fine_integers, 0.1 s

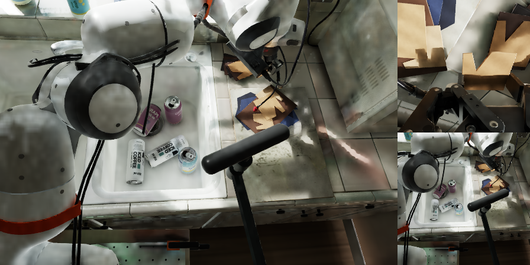R 599 -505 64, 15 -21 -97, 83 55 1, 62. Camera 29 -212 740, 42 -11 -90, -1 -99 11
59920,-50518,6429,13757,25549,-1749,6185

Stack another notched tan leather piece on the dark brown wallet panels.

62137,-47721,6637,14478,24813,-2320,5164
